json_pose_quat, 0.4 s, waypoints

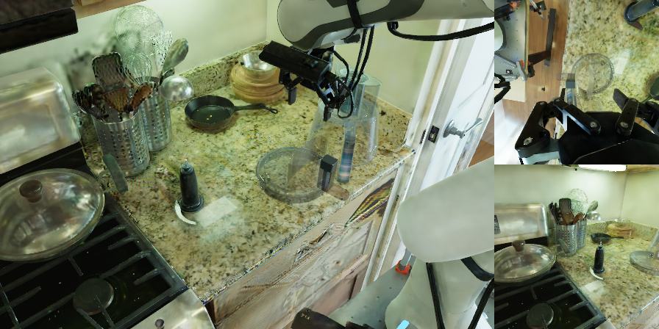R 397 -36 271, 2 -3 -100, 98 21 2, 88. Camera -137 531 797, 60 -45 -66, -60 -80 0
{"arm": {"position": [0.397, -0.036, 0.271], "rotation": [0.018, 0.630, 0.776, -0.005], "gripper": 0.088}}

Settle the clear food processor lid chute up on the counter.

{"arm": {"position": [0.399, -0.024, 0.273], "rotation": [-0.001, 0.631, 0.776, 0.001]}}
